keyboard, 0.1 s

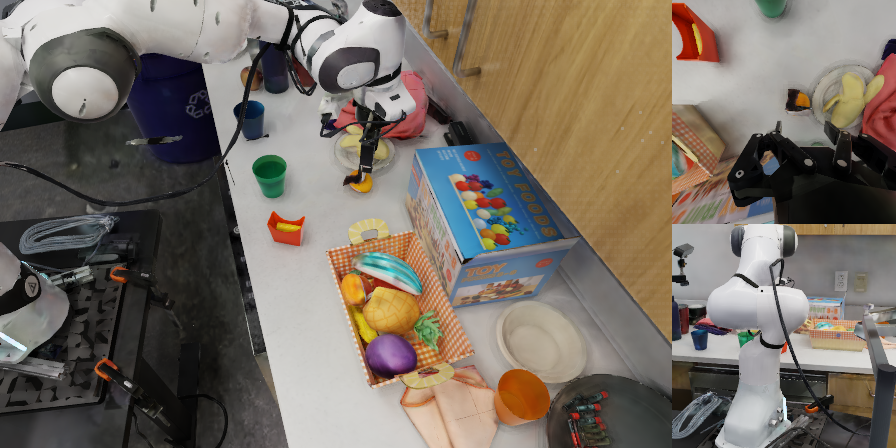R 75 702 745, 0 100 1, 21 -1 98, 76. Camera 800, 0 78 62, 100 0 0

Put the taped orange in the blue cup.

> x1
